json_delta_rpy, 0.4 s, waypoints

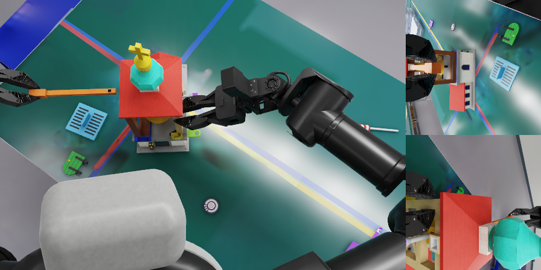R 389 -33 229, -8 86 -50, 100 9 0, 16. L 414 303 262, 8 -71 -70, 100 9 1, 18. Camera 78 -111 1114, 29 2 -96, 6 -100 0

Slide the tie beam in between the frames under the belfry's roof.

{"right": {"position": {"x": 0.0, "y": 0.0, "z": -0.1}, "grip": 0.00}, "left": {"position": {"x": 0.4, "y": -7.8, "z": 1.7}, "rotation": {"roll": -0.1, "pitch": 0.1, "yaw": 0.0}, "grip": 0.00}}
